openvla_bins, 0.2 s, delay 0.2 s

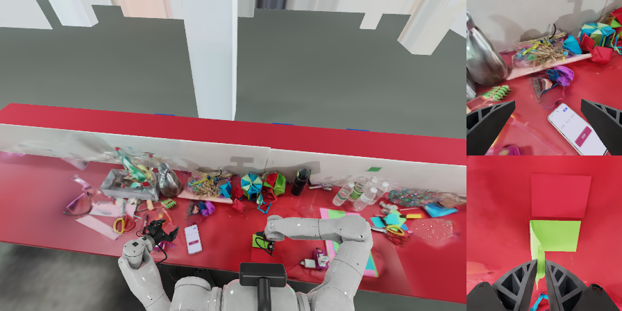R 197 456 1142, 2 52 85, -99 -9 7, 9. L -332 366 1078, 32 -17 93, 91 34 -25, 90. Camera 1279, 1 -66 -75

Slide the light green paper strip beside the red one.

120 130 132 128 128 128 10 128 128 128 128 128 128 255
